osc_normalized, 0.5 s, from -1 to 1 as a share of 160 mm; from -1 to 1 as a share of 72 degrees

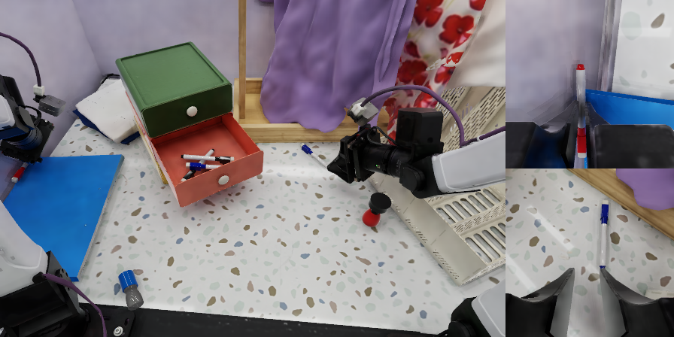R 375 -150 63, 64 63 -44, 70 -71 -1, 32. L 358 580 26, 50 45 -74, 5 -87 -49, 8. Camera -111 8 568, 66 4 -75, 8 -100 2

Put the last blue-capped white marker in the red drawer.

[-0.002, 0.001, 0.002, -0.002, -0.002, -0.002, 0.26, 0.000, 0.000, 0.000, 0.000, 0.000, 0.000, 1.00]
